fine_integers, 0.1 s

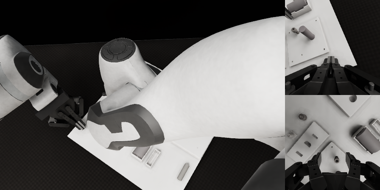R 481 42 60, 1 -2 -100, -99 -14 -1, 52. L 481 194 30, -28 -47 -84, -58 78 -24, 1. Camera 156 5 771, 50 -1 -87, -2 -100 0
48142,4152,6039,23706,-20516,246,5178,48083,19397,3016,7531,-25583,5411,125

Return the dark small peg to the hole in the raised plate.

47323,5206,5360,23189,-21204,-22,5168,48286,19318,1919,7441,-25640,5459,0
